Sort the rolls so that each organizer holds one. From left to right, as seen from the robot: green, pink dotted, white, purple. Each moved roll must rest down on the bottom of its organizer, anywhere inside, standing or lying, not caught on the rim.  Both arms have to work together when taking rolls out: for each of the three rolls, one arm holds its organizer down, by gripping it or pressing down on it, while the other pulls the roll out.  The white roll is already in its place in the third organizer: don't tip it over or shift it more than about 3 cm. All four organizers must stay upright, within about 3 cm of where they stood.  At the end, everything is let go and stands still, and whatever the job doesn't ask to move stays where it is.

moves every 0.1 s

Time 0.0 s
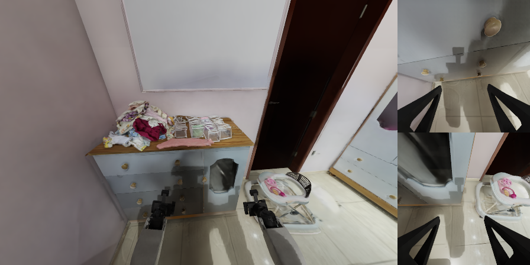C527 R585691366503564577599489505089e583658216 L443688363489561578599516502089e455658212 E500527

R505486498498500505500 L509487500497498493500 B500500499 E499499
R511471497495500511500 L521477498493496485500
R512460498495500512500 L531467500493496483500
R510457501496499510500 L539466500494497484500
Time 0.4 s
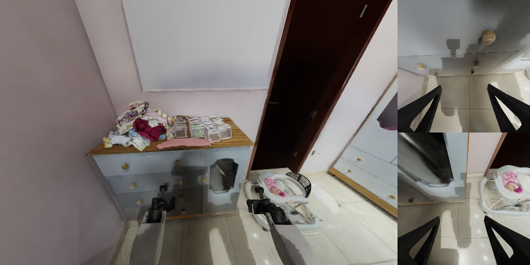C527 R588683363494569572600503505089e586657217 L448679363495568573600499508089e459658216 E500527

R502458502496494505494 L546469493492499491492
R498459502496489499494 L546468484488502500492e389479525
R499456500494486494494e655443529 L546462476484502505492e388473539
R498448498492483492500e660419538 L562455471482504506500e402461549
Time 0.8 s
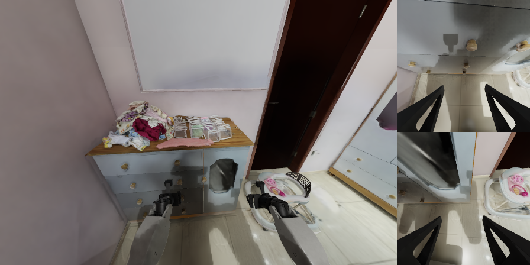C527 R585674365486570570599508511082e601654220 L458670363497571571599493510078e445655220 E500527

R500455496492485493500e645420536 L558464471483506506495e424464542
R495445497491481492500e640404544 L555465466485509506500e443461533
R500457495491484492500e625401539 L539476470486507507500e463462522
R500455492489482491500e616392542 L532473475491508505500e477461513
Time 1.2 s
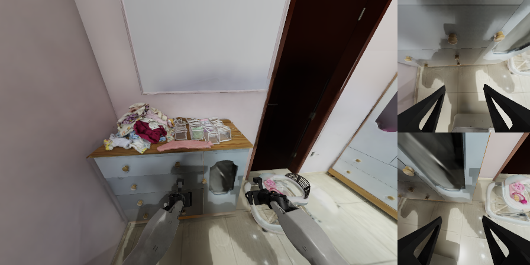C526 R580664365482571568598506519081e615643225 L474663357501580560600498501074e426647232 E500527

R504467492490485491500e601396537 L516477490495504503500
R504464493490484490494e591394541 L512472494499504501500
R509475494491487492494e576402534 L513481493496503502500
R508470496491486491500e566403537 L521474490498506500500
